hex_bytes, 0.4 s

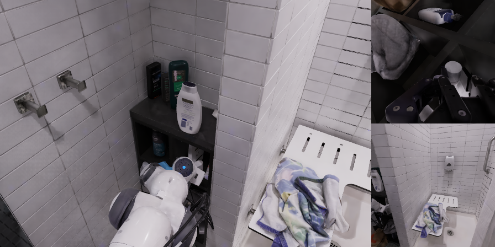R -13 1053 930, -2 78 63, -29 -60 74, 27. Camera 915, 0 63 78, 100 0 0

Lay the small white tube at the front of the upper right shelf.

7FB802801800800800FF9
